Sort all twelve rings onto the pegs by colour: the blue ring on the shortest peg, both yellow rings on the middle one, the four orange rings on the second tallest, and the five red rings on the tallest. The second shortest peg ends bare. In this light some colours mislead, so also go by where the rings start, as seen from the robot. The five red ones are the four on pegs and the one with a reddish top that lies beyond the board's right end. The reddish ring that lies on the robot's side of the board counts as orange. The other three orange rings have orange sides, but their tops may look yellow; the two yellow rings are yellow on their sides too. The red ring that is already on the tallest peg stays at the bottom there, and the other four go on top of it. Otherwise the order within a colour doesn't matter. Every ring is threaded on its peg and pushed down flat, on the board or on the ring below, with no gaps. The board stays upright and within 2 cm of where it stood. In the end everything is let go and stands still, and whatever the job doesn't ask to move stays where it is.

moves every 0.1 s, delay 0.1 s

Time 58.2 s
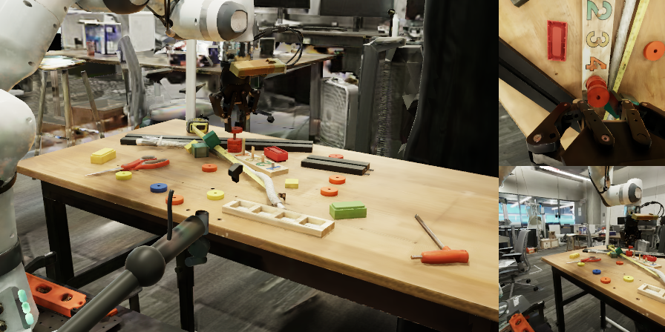C518 R492594614501600500418501443036e434501511

R497520496
R497520496
R497520496
R497520496
R497520496
R498514497
R498509497
R498504497
R498500497
R498498497
R498496497
R498496497
R498496497
R498496497
R498496497
R498496497
R498496497
R498496498
R499496499
R500497500
hold
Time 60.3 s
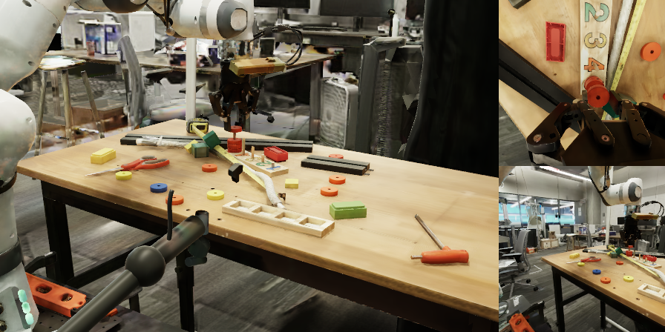C518 R491593613500600499418500443036e434501511

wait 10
R500502501
R500503501
R500504501
R500505501
R500505501
R500505501
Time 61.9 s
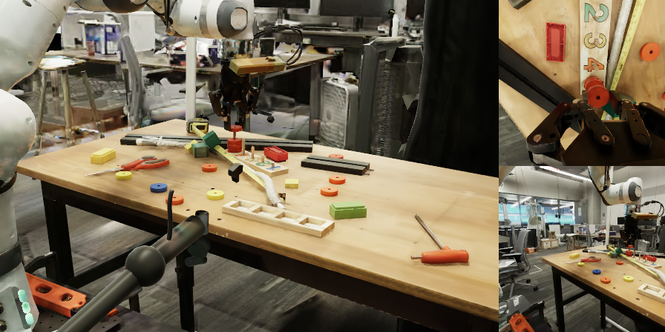C518 R491593613500600499418500443036e434501511

R500504501
R500504502
R500504502
R500504502
R500503502
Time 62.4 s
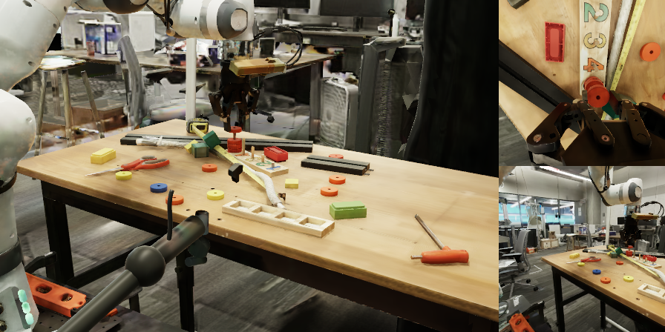C518 R491593613500600499418499443036e434501511

R501503502
R501503502
R501504502
R501506501
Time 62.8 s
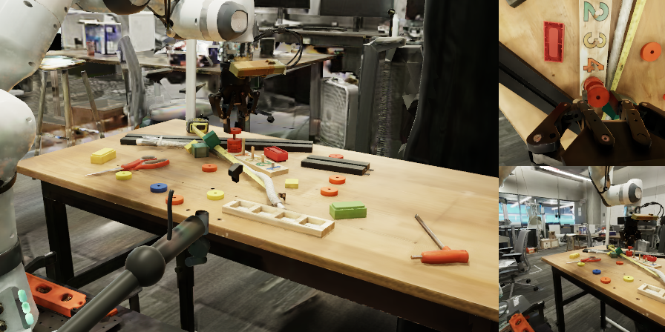C518 R491594613500600499418499443036e434501511

R500508499
R500507499
R499508499
R499509499
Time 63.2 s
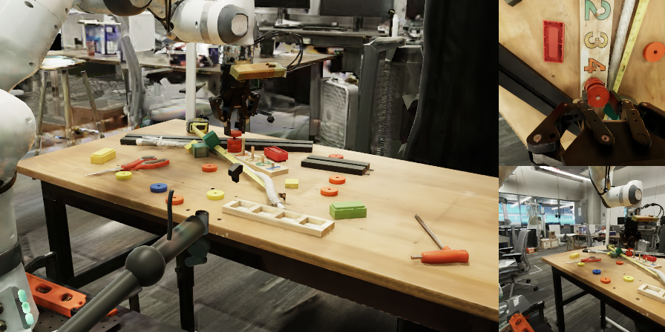C518 R491596613500600499417499444036e435502512

R499507499
R499506499
R500505499
R500503499
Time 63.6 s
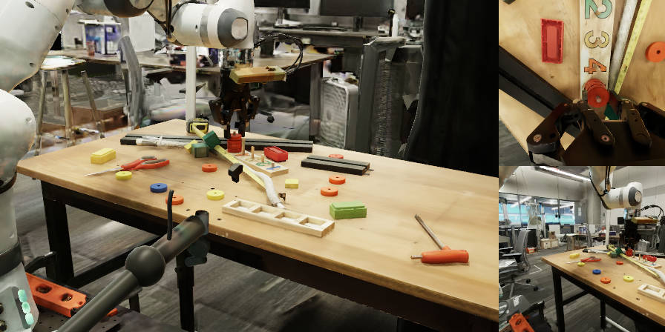C518 R491598613499600499417499444036e435502512

R500502499
R500502498
R500502498
R499502498
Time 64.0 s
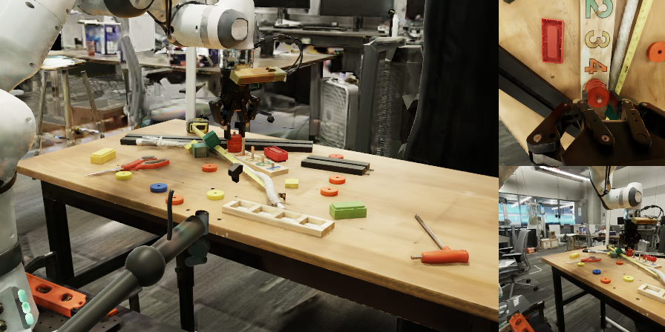C518 R491598614500600499417499444036e435502512

R499502498
R499501498
R499501497
R499501497500500500515
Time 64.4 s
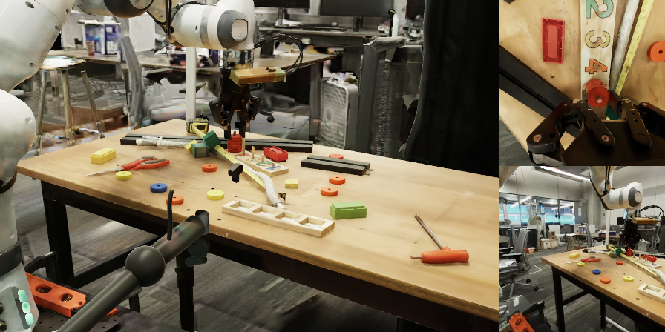C518 R491598614500600500417500444036e435502512

R499501497500500500515
R499501497500500500515
R499499498500500500508
R500495500
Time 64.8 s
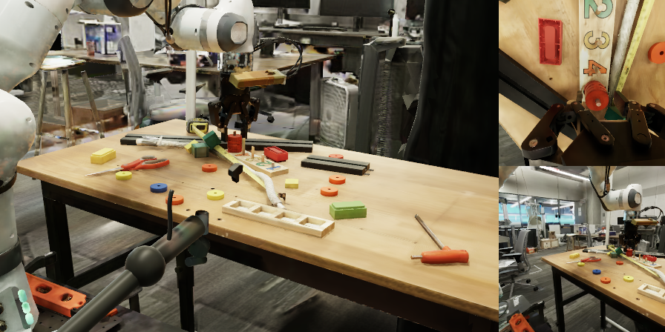C518 R491600613500600500417500444051e435502512

R500493501
R500493501
R500496500
hold
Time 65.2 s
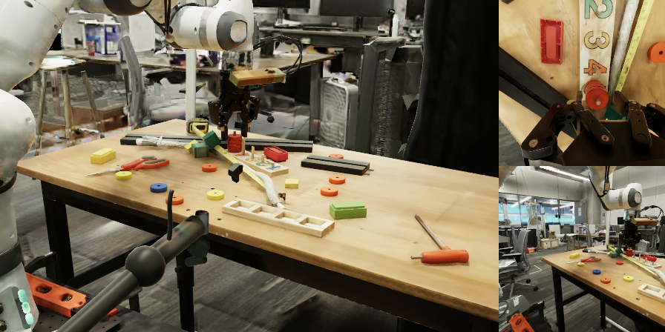C518 R491599613500600500417500444051e435502511

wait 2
R499493498
R498484497
R495474493
R493467489
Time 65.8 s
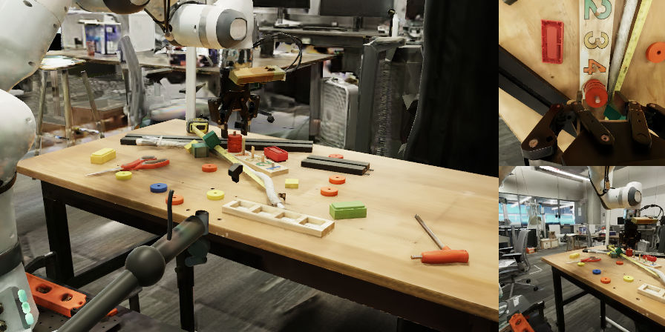C518 R491597613500600501417501444051e434500510

R486472477499500500505
R479480466499500501505
R474488459
R472494455
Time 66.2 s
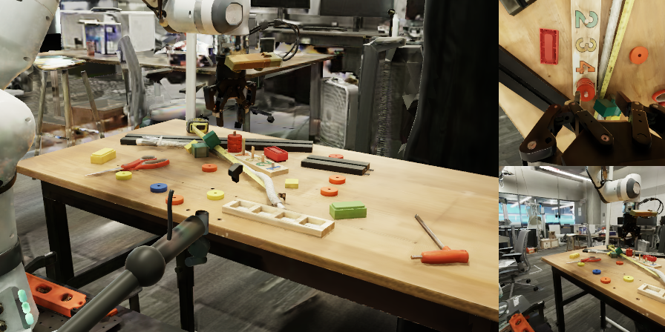C518 R488589608500600499418500443056e431494506

R471497454
R470499453
R477499464
R477498464
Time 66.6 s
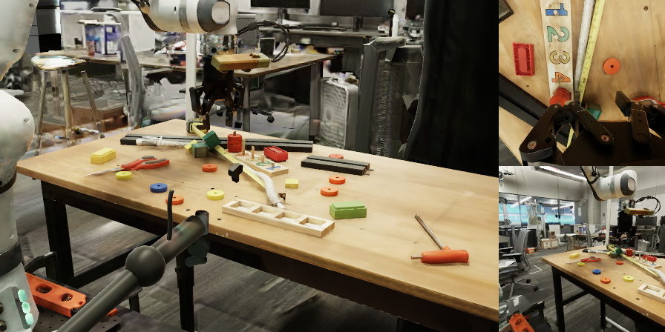C518 R481589596500600498418498443056e426485497

R477497463
R475498460
R480497468
R480496467503500499500
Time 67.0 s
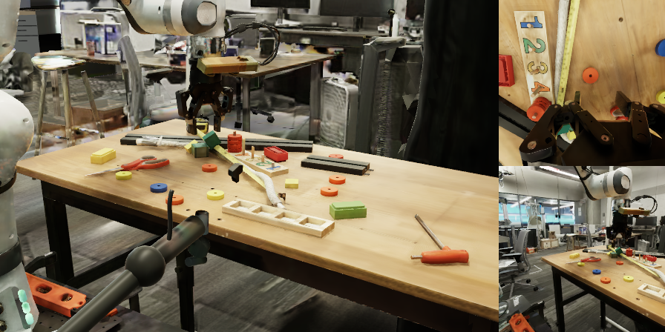C518 R474589585500600497417498444056e420478489

R479496466503499499500
R476497462503499500500
R481497470503499500500
R481496468503499500500
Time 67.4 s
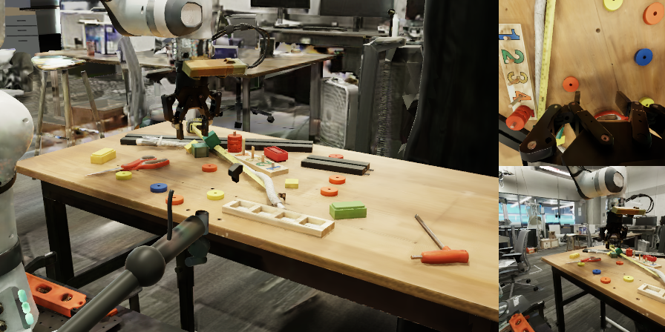C518 R467589575500600497417498444056e414474481

R481495467504499500500
R478496463504499500500
R483495471504499499500
R482497470503499499500
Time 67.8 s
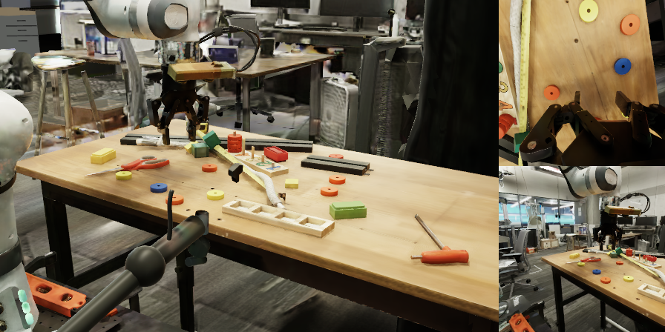C518 R461589564499600497417498445056e408471474

R482499470503499499500
R481501470504499499500
R486500478504499499500
R490504484504499500500
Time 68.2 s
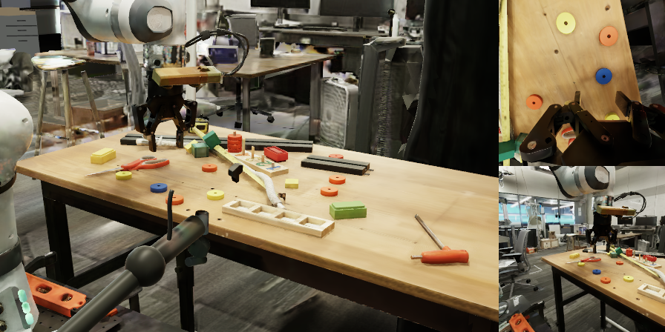C518 R455590554500600497417498445056e402469466

R493507491504498500500
R496510495504498500500
R497511498503498500500
R498509500503499500500
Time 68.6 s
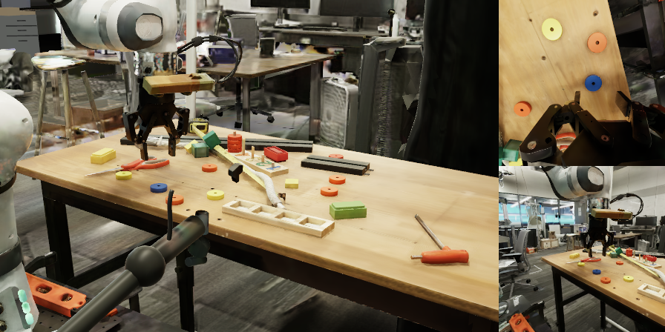C518 R452593549500600497417498445056e398468462

R500505503503499500500
R501504505503499500500
R502504507503499500500
R502505508503499500500
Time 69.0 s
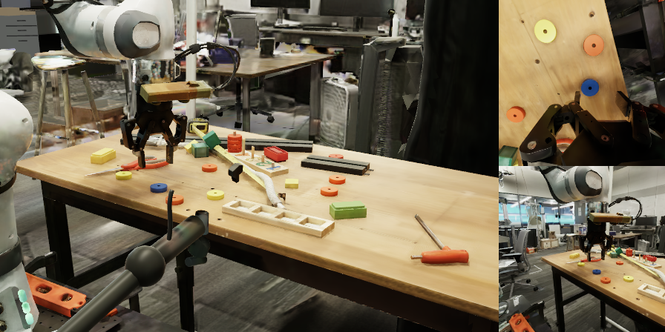C518 R452596547500600497417498445056e398468462

R503506509503499500500
R503505509503499500500
R503504510503499500500
R503503511
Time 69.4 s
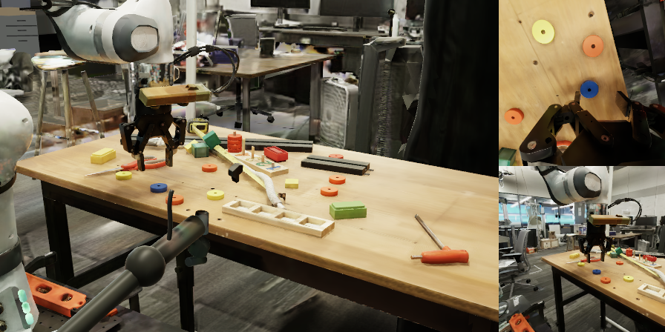C518 R451598546501600498417499445056e398468462

R504502511
R504501511
R504501511
R503501510
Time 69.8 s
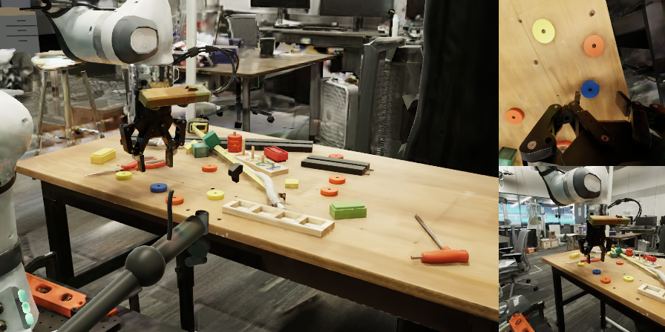C518 R451598547501600499417500445056e399468463

R502500508
R502499506
R502499504
R501499502
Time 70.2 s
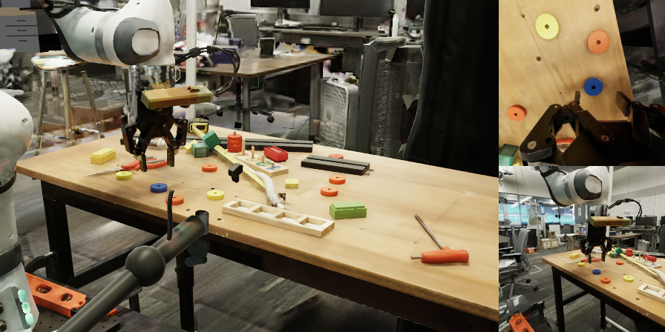C518 R452598549501600500417500444056e400468464

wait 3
R499499498
R499499498
R499499498
R499499498
R499499498
R499499498
R499499498
R499499498
R499499498
R499499498
hold
hold
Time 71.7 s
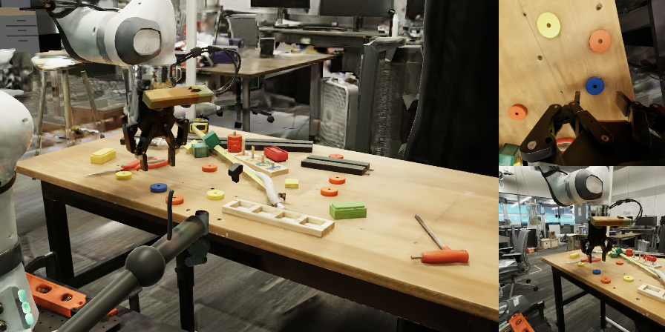C518 R452598549500600500417500444056e400469464

hold
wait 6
R500507500
R500512500
R501517501
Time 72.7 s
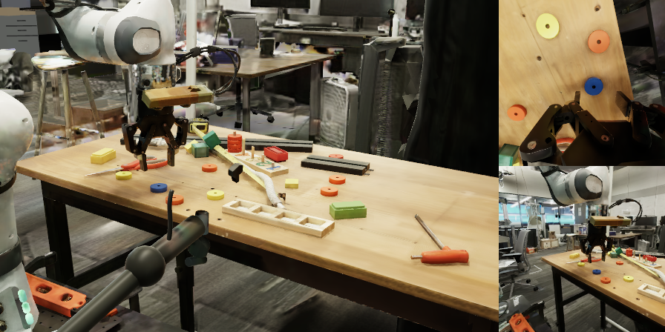C518 R452598548500600500417500444056e400469464

R502521503
R503519505
R504519506
R504518507
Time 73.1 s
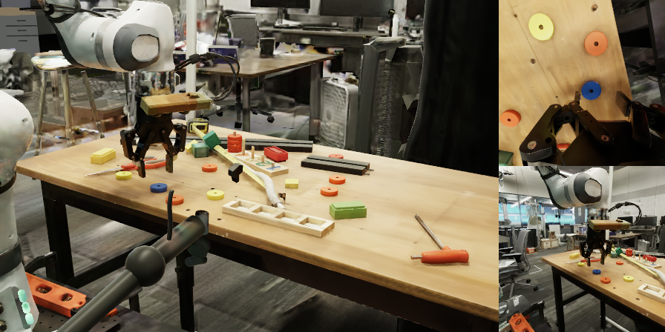C518 R451602547499600499417499444056e401469465

R505516507
R504516507
R504516507
R504515506
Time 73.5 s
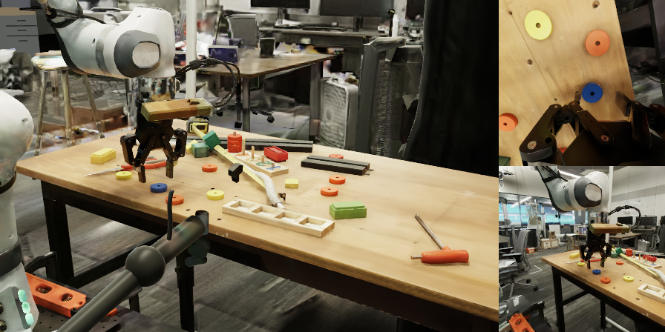C518 R451605547499600499417499444056e402469467

R504514506
R505513506
R505511506
R505510506
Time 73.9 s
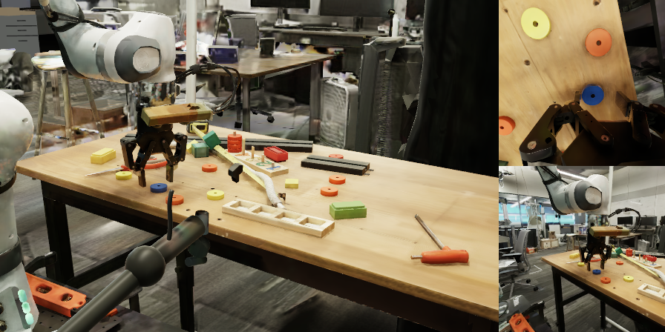C518 R451607547499600499417499444056e403469468

R505508506
R505508506
R505507506
R505507506
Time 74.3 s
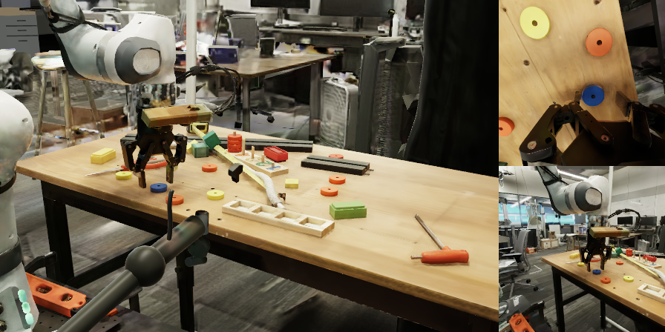C518 R451607548499600500417499444056e404469469

R504506504
R503505503
R502502502
R502500502
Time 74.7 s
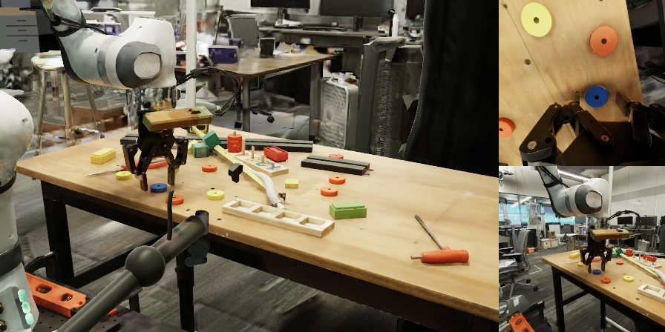C518 R452610549500600500418500443056e405470470

R502498502
R501498501
R501498501
hold
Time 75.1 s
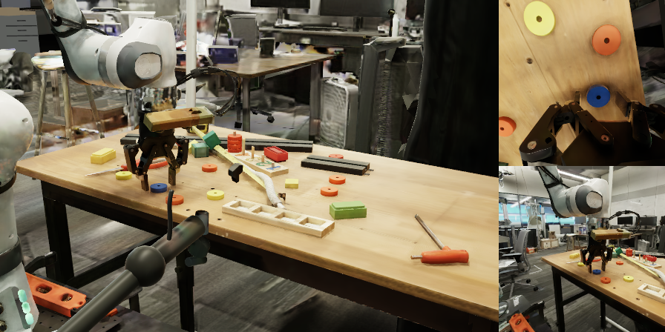C518 R452609549500600500418501443056e405470471

hold
hold
hold
hold
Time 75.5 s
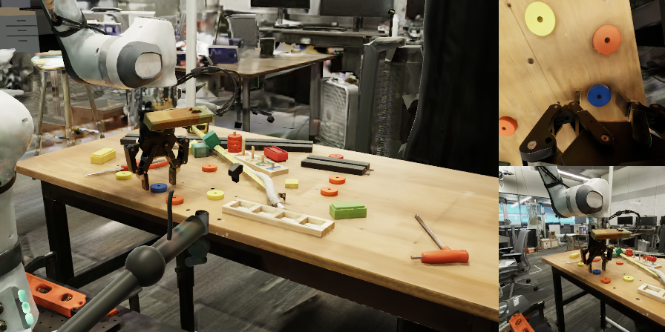C518 R452609549501600500417501444056e405470471

R499500498499500501460
R499500499499500501460
R499500499499500501460
R500500499500500500469
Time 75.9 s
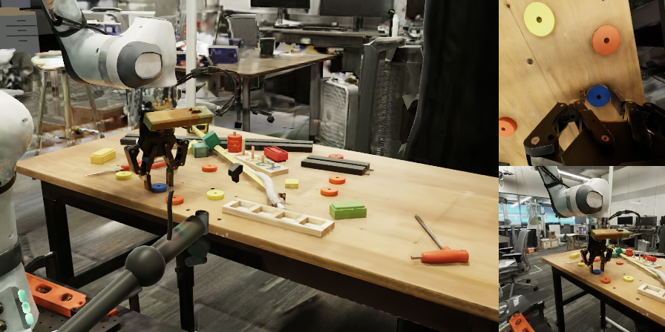C518 R452609549500600500417500444040e405470471

R500500499500500500477
R500500499500500500477
R500500499500500500477
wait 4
R499492498
R499483498
R501464499
R503447501
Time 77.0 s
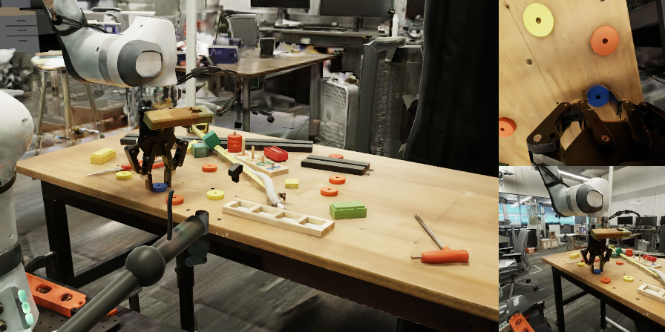C518 R452608549500600499417499444035e405470470

R512440505
R518441509
R528457514
R536474517
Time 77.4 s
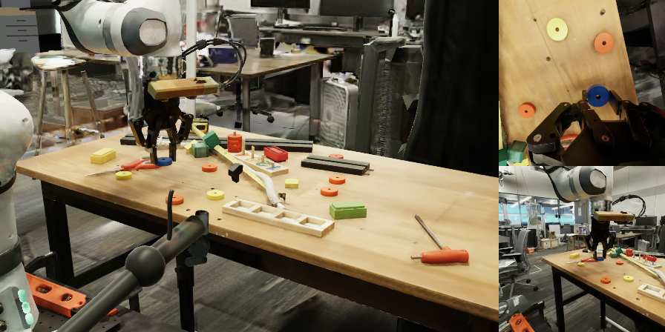C518 R456593551501600499416500445035e401469464

R535488517
R538497519499497501490
R540502523499497501490
R544503526499497501490
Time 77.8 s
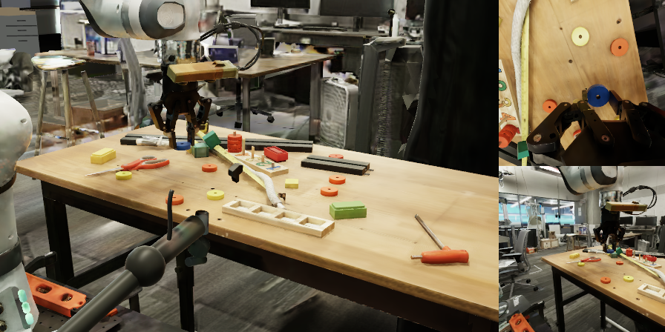C518 R467587555501600500416501446035e405469467

R533503522500497501490
R534503522500497502490
R535502524500497501490
R541500526500497501490
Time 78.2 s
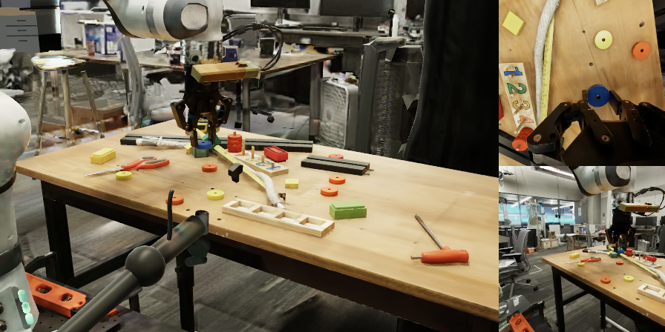C518 R477588560501600500416501446035e411471473

R531500521500497501490
R533501522500497501490
R536501524500497501490
R541500527500497501490
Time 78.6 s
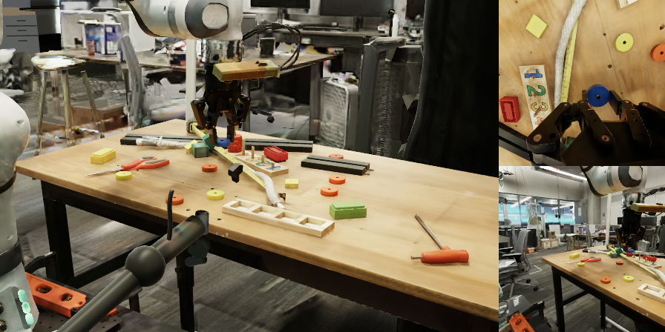C518 R487588565501600500416501446035e417474479

R532500522500497501490
R534501524500497501490
R536501525500497500490
R539500527500497500490
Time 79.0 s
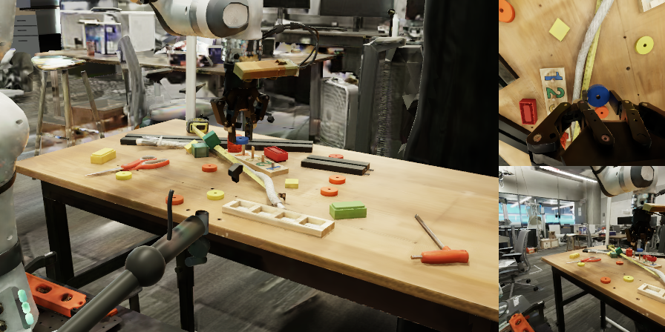C518 R497588570500600500416500446035e424478485

R542506528500497501490
R541512528500497501490
R534513525500497501490
R525519522500496501490
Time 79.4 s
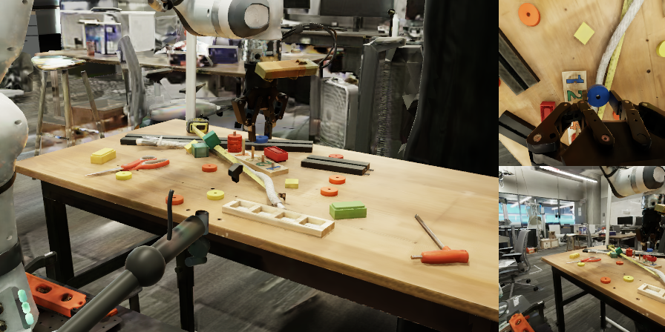C518 R508589575501600499416500446035e431484491

R517520518500496500490
R512520515501497500490
R508514513501497500490
R506511511502497500490
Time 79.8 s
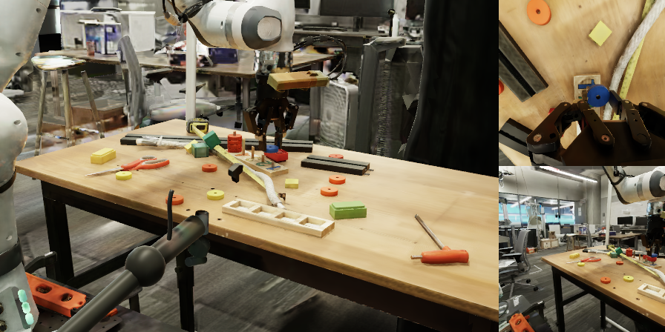C518 R513596578500600498416499446035e436489496

R505509511502497499490
R504509510502497499490
R504509510503497499490
R504508510503497499490
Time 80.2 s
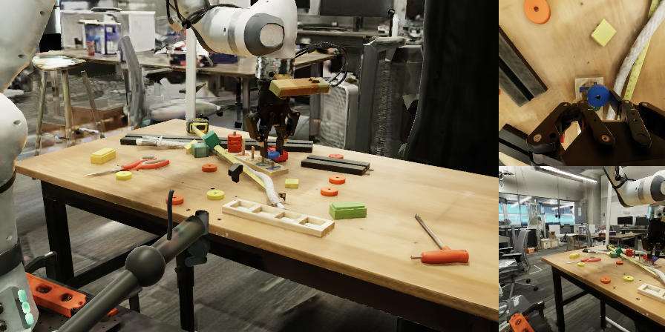C518 R513599578499600497416497446035e438491497

R503508510503497499490
R503508510503497499490
R503506510503497498490
R502503510503497498490
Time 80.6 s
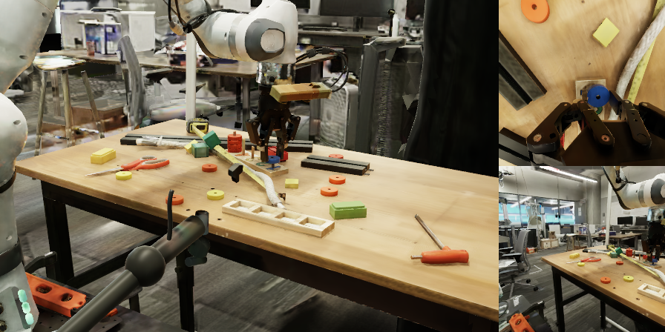C518 R514602578499600497416497446035e438492498

R502501510503497498490
R501500509503497499490
R501500509503497499490
R501500509503497499490
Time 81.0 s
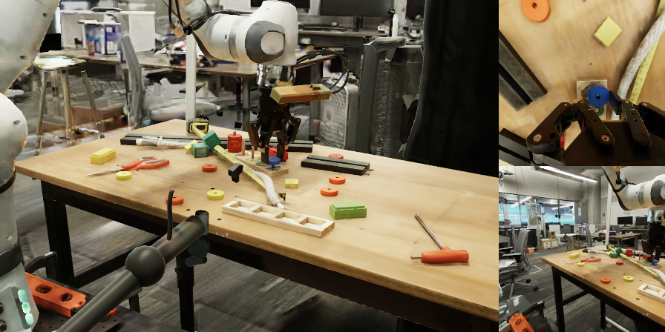C518 R514603578499600498416498446035e439493498

R500500508502497499490
R499500506
R498500505
R498500503
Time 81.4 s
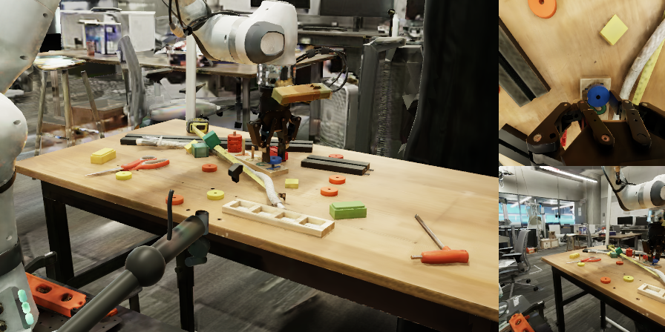C518 R515603580500600499417500444035e439493498

R499500502
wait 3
R500501500
R501502500
R501503500
R501503500
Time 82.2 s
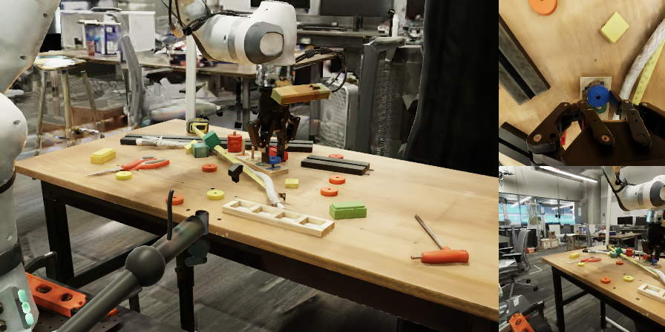C518 R514603580500600500418500443035e439493498

R501503500
R501502500
hold
hold
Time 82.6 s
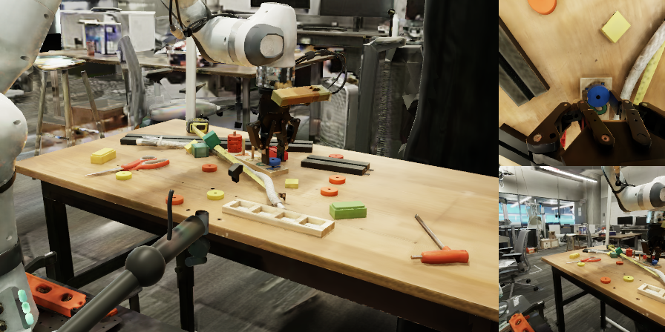C518 R514604580500600499418500443035e439493499

hold
R501501500
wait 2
R500503499
R500504499
R499504498
R499505498
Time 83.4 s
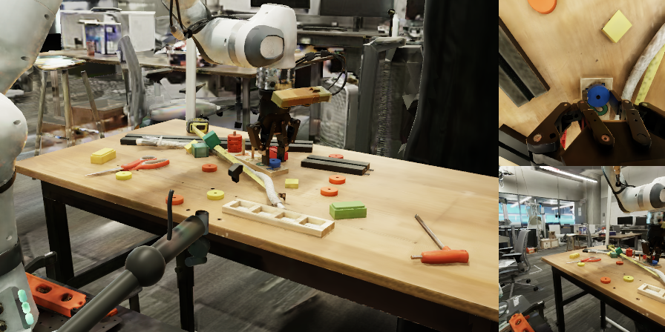C518 R514605580500600500418500443035e439493499

R498505497
R498505497
R498503497
R498502496
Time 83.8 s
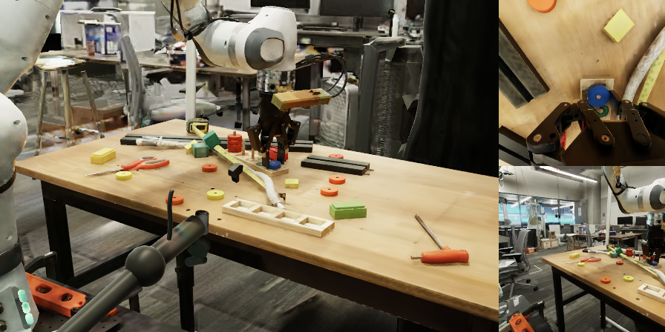C518 R514606581500600500418500443035e440494499

R498502496
R498502496
R498502496
R498502496
R498501496
R498501496
R498501496500500500516
R498501496500500500516
R498501496500500500516
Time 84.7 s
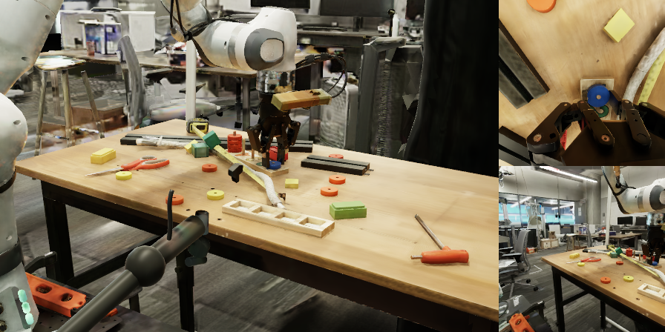C518 R514606580500600500418500443039e440494499

R498500497500500500508
R499496500
R499495500
R499496500
